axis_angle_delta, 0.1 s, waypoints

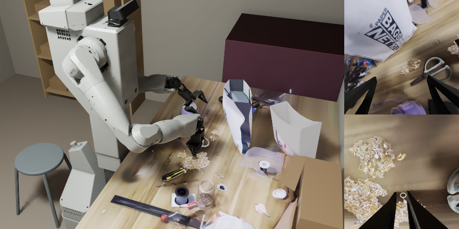R 475 62 12, -1 -2 -100, 17 98 -2, 18. L 452 257 193, 79 3 -62, -30 -85 -43, 90. Camera 884 -1454 1347, -28 78 -56, 94 34 0

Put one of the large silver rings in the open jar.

right position: 0.0 0.3 -0.4; rotation: 0.97 -0.16 -0.21 1.6; gripper: 0.4
left position: -0.2 -0.1 0.0; gripper: 8.9
